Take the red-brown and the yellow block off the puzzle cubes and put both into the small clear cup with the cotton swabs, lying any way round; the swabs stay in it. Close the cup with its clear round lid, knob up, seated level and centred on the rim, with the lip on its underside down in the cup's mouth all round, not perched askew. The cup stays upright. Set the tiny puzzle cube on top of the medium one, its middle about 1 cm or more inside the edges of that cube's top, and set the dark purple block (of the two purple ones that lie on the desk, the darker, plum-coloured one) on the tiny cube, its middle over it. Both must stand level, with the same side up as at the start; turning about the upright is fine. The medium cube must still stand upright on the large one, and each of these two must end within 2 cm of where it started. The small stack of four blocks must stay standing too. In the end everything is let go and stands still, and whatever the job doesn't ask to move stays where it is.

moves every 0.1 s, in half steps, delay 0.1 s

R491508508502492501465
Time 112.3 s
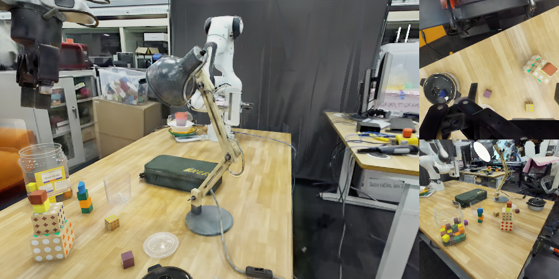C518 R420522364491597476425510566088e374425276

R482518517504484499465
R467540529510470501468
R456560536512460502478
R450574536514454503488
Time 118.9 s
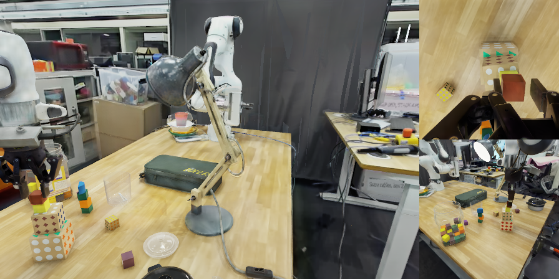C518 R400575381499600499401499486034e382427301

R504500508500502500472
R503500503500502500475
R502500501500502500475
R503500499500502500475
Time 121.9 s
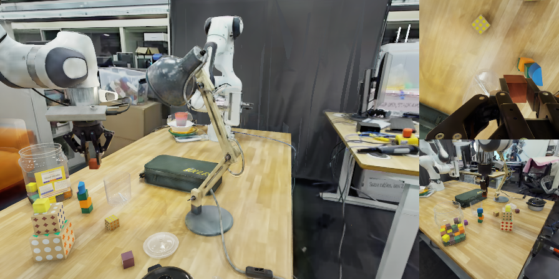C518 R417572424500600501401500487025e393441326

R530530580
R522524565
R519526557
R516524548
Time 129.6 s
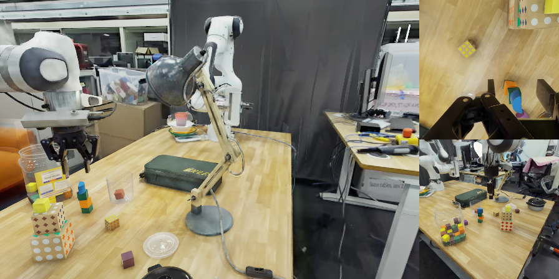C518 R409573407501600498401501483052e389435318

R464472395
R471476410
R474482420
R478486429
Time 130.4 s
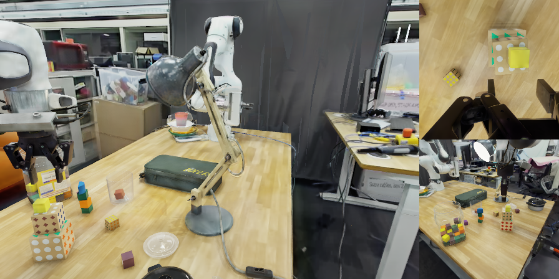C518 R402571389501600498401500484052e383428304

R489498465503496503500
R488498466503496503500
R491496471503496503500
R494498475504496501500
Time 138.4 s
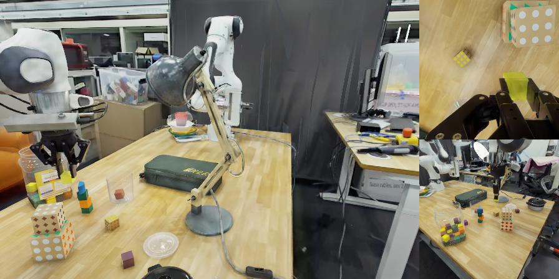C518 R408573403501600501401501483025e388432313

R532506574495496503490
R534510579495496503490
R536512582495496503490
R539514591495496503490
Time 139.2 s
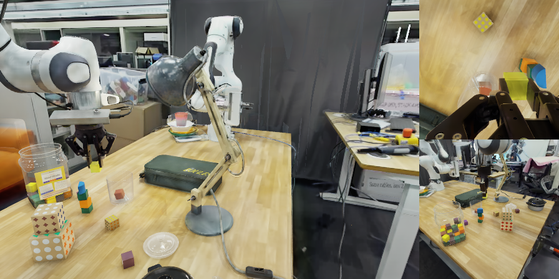C518 R417575425501600501401501484025e395443328

R535528590497494503490
R536536593495494503490
R530534580495496503490
R527550570495496503490
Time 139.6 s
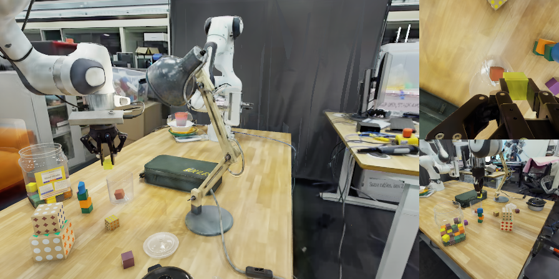C518 R422578436501600501401501484025e398451336

R522564560497494503490
R515576543497494501490
R507578528497494501490
R504562520
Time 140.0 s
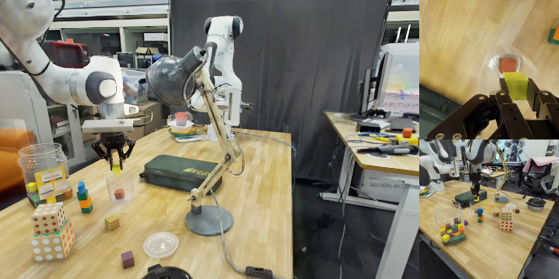C518 R425587442500600499401500484025e401460343

R502550520
R502538518
R501534517
R501524515
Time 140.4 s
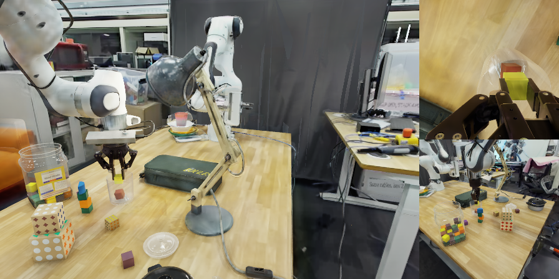C518 R425595443499600498401499484025e402465346

R499522515
R499520515
R500520513
R500520513
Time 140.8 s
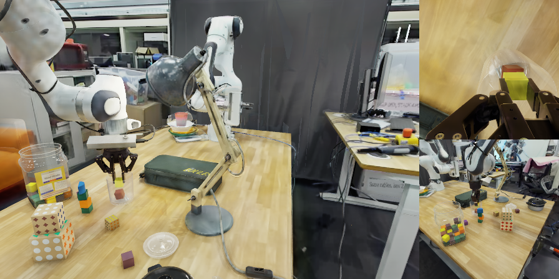C518 R425598443499600498401499483025e402467347

R500522513
R500522513
R500516513
R500510513
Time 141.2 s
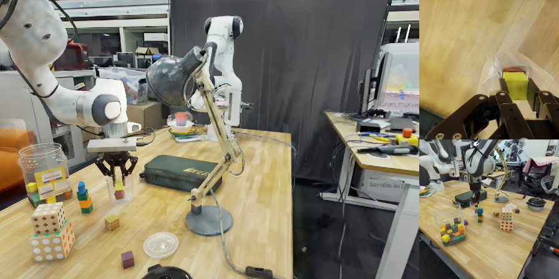C518 R425601443499600498401499483025e403469348

R502504513503496499514
R500502513503496499508
R501502511500496500508
R500502506
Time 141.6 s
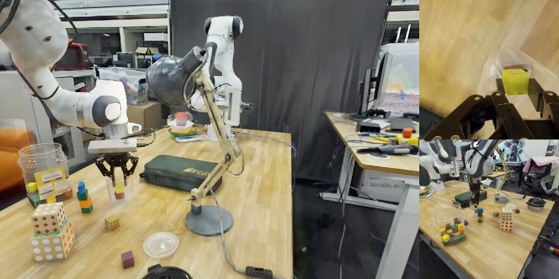C518 R425602444500600499402500483033e403470348

R499502504
R500502500
hold
R499500496
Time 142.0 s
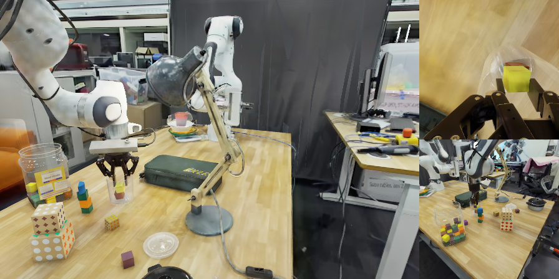C518 R426602445500600500402500481033e402471349

R497498495
R497498495
R497498495
R497498497
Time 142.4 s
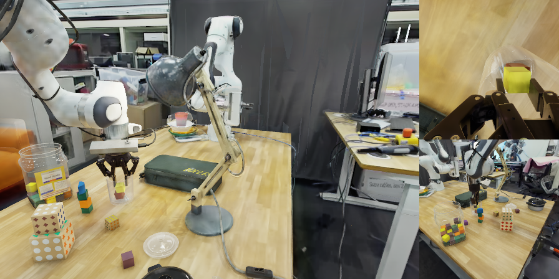C518 R426602445500600499402500481033e402471349

R497498497
hold
hold
hold
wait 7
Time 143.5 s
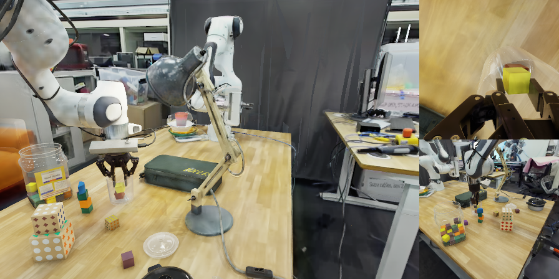C518 R425602445500600499402499482033e402471349

R500488500
R500478500
R500460500
R499444497
R499428497
R498416493
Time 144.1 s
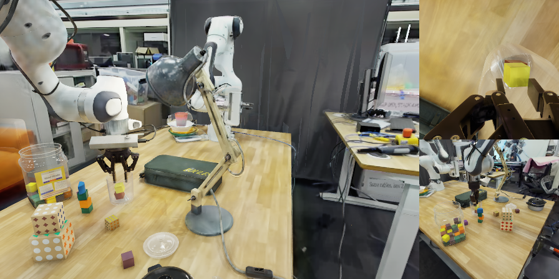C518 R426598446500600499402499482033e402468348

R504422470500504500500
R508430446500510500500
R518452415500514500500
R527468395500516500500
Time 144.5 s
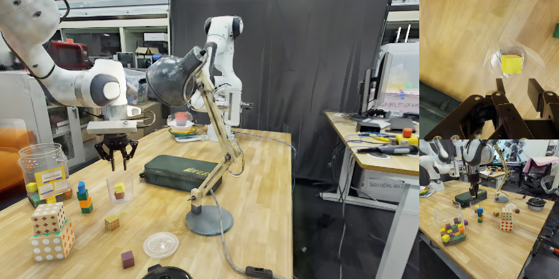C518 R426586444500600499401499483033e401461344

R526482403500516500500
R530490405503518499516
R534496406505518497516
R537498405505520497512
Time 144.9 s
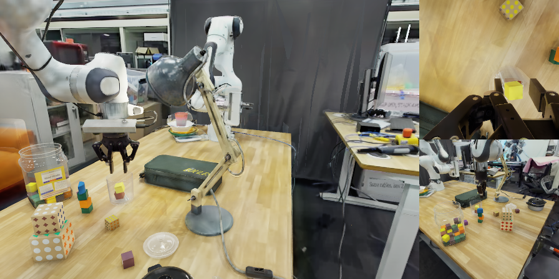C518 R430584431499600496401498489041e402454338

R543500405505520497500
R547500406505522497500
R550502409508522496500
R538500433508516496500
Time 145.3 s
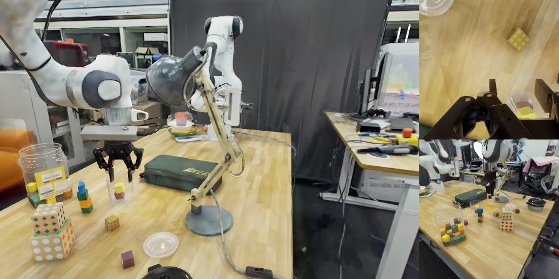C518 R437585418498600496400498497049e403449332

R540502438508516496500
R546506440507516498500
R556508435505516497500
R547506448505512497500
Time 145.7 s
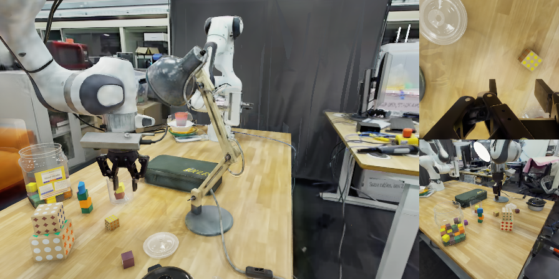C518 R443587408498600496400498505049e404446328

R553510450506512496500
R557512452508512496500
R564516450508514496500
R572522449507514498500
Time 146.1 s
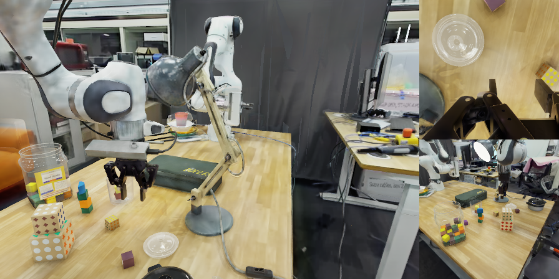C518 R451589399498600496401499512049e407445326

R576526452505514497500
R563524464506510496500
R555530476506510496500
R545534486506508496500
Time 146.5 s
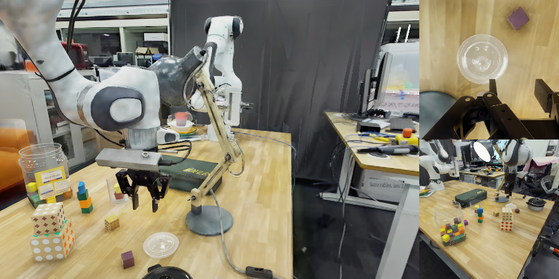C518 R461591391498600496402499519049e411446324

R542534489507508498500
R535530495505504497500
R534528499505504497500
R530526504506504496500
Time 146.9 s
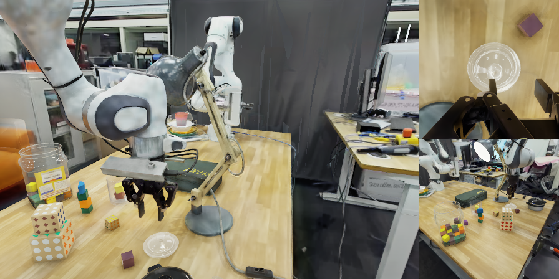C518 R465595387498600497403499523049e413447324

R529526508506504496500
R529526508506502496500
R528524510506502496500
R527526509505502497500
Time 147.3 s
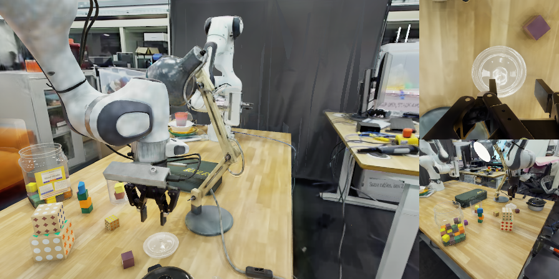C518 R467597386498600497403499525049e414449325

R526528511505504497500
R523524512505502497500
R521520513506502496500
R521516513506500496500
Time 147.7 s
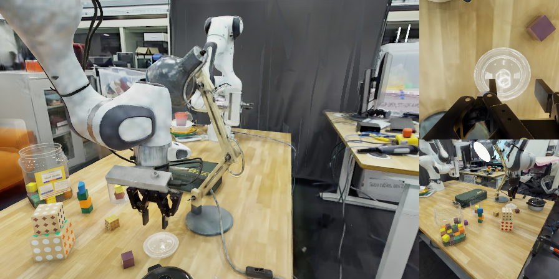C518 R468599386498600497403499526049e416450326

R519512513506500496500
R519510513506500496500
R519510513506500496500
R514510509
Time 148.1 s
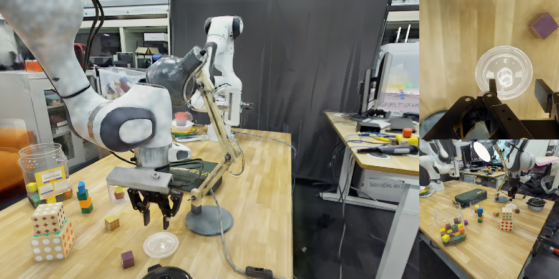C518 R469599386499600498403499526049e416451326

R509508505
R505504504
R501500504
R497498503
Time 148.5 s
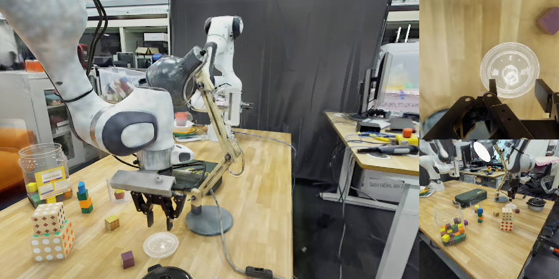C518 R470601387500600499404500526049e417452327

R497498501
hold
hold
hold
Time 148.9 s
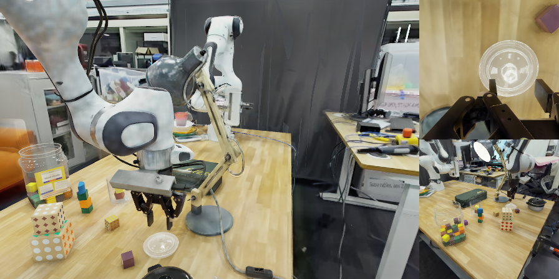C518 R470601388500600499403500526049e417452327

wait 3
R499512497
R499524497
R499524497
R500532500
R502532501
R504532501
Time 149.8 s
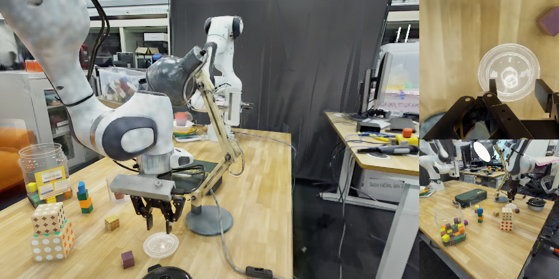C518 R470604387499600499403500526049e418453328

R505524504
R507522504
R506520506
R506522506
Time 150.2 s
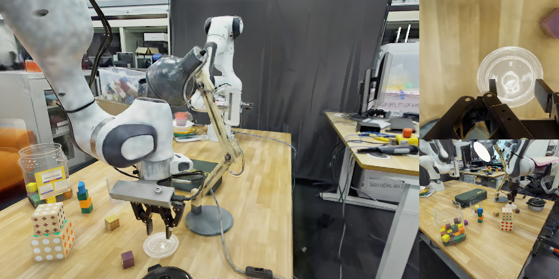C518 R470607387499600499403500526049e419455329

R505522504
R505522504
R505516504
R505510504
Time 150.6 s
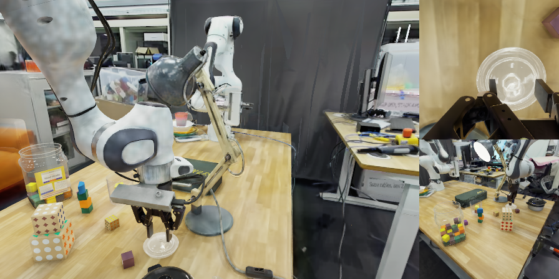C518 R470610387499600499403500526049e420457330

R505506504
R505504504
R503504503500500500460
R501504503500500500460
